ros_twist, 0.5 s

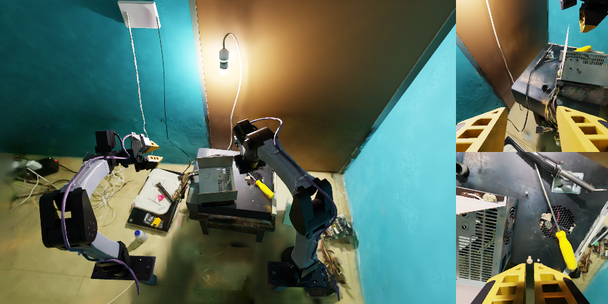R 339 -115 146, 14 9 -99, 33 -94 -4, 4. L 372 222 184, 42 -85 -33, -91 -42 -6, 45. Camera -128 -43 961, 56 0 -83, 3 -100 2

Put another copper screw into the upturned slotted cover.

right_twist: {linear: {x: 0.002, y: 0.113, z: 0.000}, angular: {x: 0.03, y: -0.33, z: -0.23}}
right_gripper: {position: 0.000}
left_twist: {linear: {x: 0.000, y: 0.000, z: 0.000}, angular: {x: 0.00, y: 0.00, z: 0.00}}
left_gripper: {position: 0.045}
